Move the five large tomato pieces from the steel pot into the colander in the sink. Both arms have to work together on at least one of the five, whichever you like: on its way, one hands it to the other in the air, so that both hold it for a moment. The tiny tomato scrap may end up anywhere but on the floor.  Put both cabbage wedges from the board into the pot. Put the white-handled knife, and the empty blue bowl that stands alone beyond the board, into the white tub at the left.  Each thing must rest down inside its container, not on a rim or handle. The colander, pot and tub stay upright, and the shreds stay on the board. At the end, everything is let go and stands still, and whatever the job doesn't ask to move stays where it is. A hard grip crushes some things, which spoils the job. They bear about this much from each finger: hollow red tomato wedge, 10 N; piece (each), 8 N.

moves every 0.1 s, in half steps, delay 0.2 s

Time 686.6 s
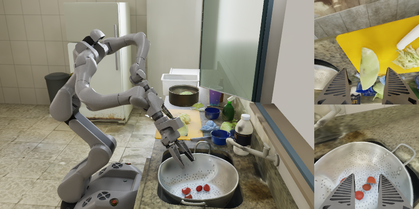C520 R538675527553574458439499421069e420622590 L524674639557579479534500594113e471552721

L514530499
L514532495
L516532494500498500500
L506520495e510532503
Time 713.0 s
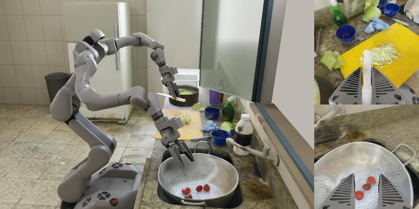C520 R538675527553574458439499421069e420622590 L539657720541586469438502422026e461556812

L527486551502492500500e486508516
L518500554504492502500
L522494562504490502500
L533486571502488500500
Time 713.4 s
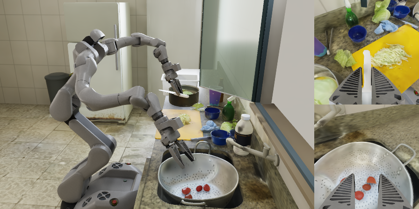C520 R538675527553574458439499421069e420622590 L544654729543586472441503419026e458556814

L525488552502492500500
L522488554502492500500
L524486562502490500500
L532484573502488500500
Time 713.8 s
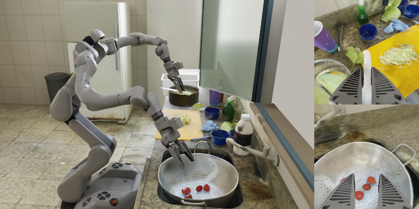C520 R538675527553574458439499421069e420622590 L549653740544586476447504416026e456556816

L521488552502492500500
L519490552502492500500
L522488562502490500500
L528486576502488500500
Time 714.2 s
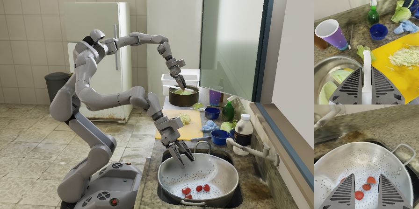C520 R538675527553574458439499421069e420622590 L554650751546587480452505412026e454556818

L518490554500492500500
L516492555500492500500
L517490565502490500500
L522488576502488500500
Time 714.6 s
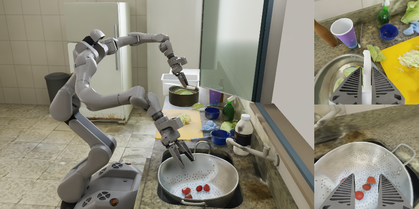C520 R538675527553574458439499421069e420622590 L559648765547587484459506409026e452555819

L516492555502492500500
L512494555502492500500
L513492565502490500500
L516490577502488500500
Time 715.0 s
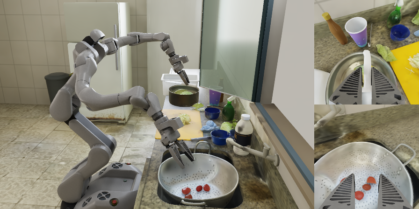C520 R538675527553574458439499421069e420622590 L562647775548587487463507407026e450555820

L512492555500490500500
L510492555500490500500
L511492565502490498500
L512492577502488498500
